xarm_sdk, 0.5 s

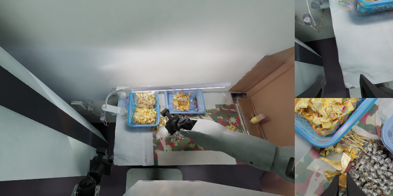R 420 -62 112, 32 29 -90, 67 -74 0, 10. L 230 274 152, 63 -11 -77, -16 -99 0, 49. Base. Head 0 63. Camera 160 61 980, 45 0 -89, 1 -100 0
right.set_servo_cartesian([420.0, -62.1, 112.0, -179.9, -25.8, 42.4])
right.set_gripper_position(95)
left.set_servo_cartesian([229.7, 274.3, 152.2, 180.0, -39.9, -9.5])
left.set_gripper_position(463)
base.move(0.0, 0.0, 0.0)
head.move(0.0, 63.1)

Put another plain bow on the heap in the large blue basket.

right.set_servo_cartesian([432.0, -16.7, 115.2, -180.2, -27.0, 37.3])
right.set_gripper_position(40)
left.set_servo_cartesian([229.7, 274.4, 152.2, 180.1, -40.0, -9.5])
left.set_gripper_position(467)
